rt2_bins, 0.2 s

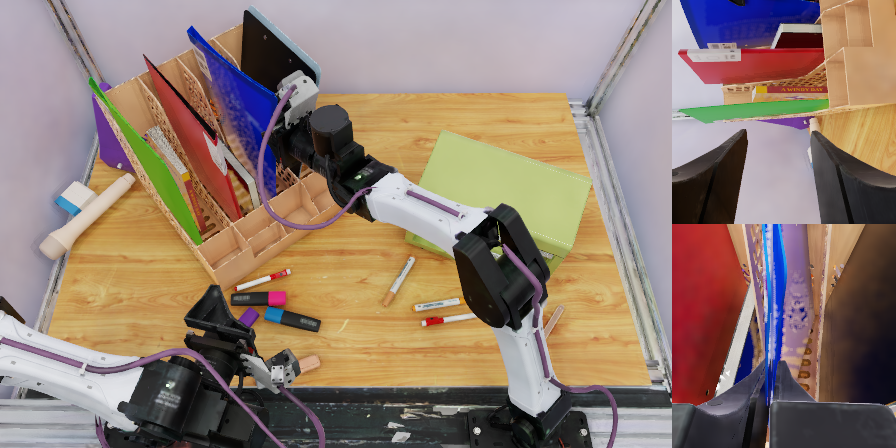R 460 144 230, 68 72 -14, 72 -69 -10, 6. L 144 189 213, 95 -26 -19, -22 -7 -97, 46. Camera -167 7 972, 51 1 -86, 2 -100 -1

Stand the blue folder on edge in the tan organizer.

0 128 128 128 128 128 128 255 128 128 128 128 128 128 125
